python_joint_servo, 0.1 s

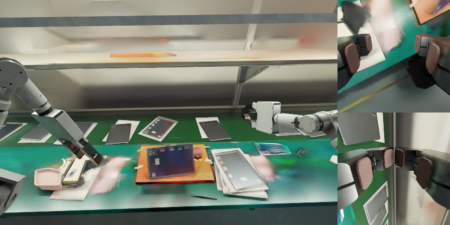R joints 166 -48 -141 -59 59 43 -82, 949 -481 252, 91 8 -41, 42 -4 91, 14. L joints -147 -74 114 -98 -52 124 -19, 593 369 232, 17 -21 -96, -45 -88 11, 102. Torso joints 254. Base. Head 0 30. Camera 53 -1 773, 87 0 -49, 0 -100 -1
right.servo_j([2.894, -0.839, -2.469, -1.033, 1.037, 0.756, -1.428])
right.gripper.move(0.014)
left.servo_j([-2.566, -1.287, 1.995, -1.707, -0.907, 2.171, -0.338])
left.gripper.move(0.102)
torso.move(0.254)
base.move(0.000, 0.000, 0.000)
head.move(0.000, 0.523)

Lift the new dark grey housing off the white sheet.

right.gripper.move(0.013)
base.move(0.010, 0.001, 0.000)
